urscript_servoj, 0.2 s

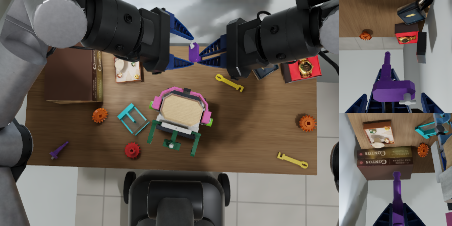R joints -64 -47 26 -77 -99 87 36, 452 -51 325, 0 71 -71, -100 0 0, 10. L joints -78 46 -43 -74 109 75 -41, 461 -18 357, 0 -71 -71, 100 0 0, 53. Camera 292 5 858, 6 4 -100, 1 -100 -4
servoj([-1.1247, -0.8173, 0.4555, -1.3405, -1.7219, 1.5116, 0.6337]) # right
rq_move(230) # right
servoj([-1.3598, 0.7984, -0.7468, -1.2989, 1.9103, 1.3011, -0.7191]) # left
rq_move(122) # left

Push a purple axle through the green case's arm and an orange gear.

rq_move(255) # right
servoj([-1.3579, 0.7884, -0.7535, -1.2943, 1.9031, 1.2938, -0.7213]) # left
rq_move(118) # left
